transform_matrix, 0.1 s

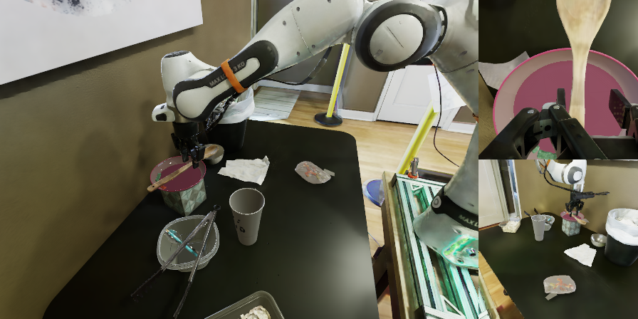R 761 46 172, 4 0 -100, -95 31 -4, 50. Camera 359 558 645, 32 -74 -60, -93 -38 -2
matrix: -0.310 -0.950 0.045 0.761 -0.951 0.310 0.003 0.046 -0.017 -0.041 -0.999 0.172; gripper: 0.050

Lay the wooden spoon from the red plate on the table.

matrix: -0.301 -0.951 0.070 0.767 -0.953 0.302 0.005 0.044 -0.026 -0.065 -0.998 0.164
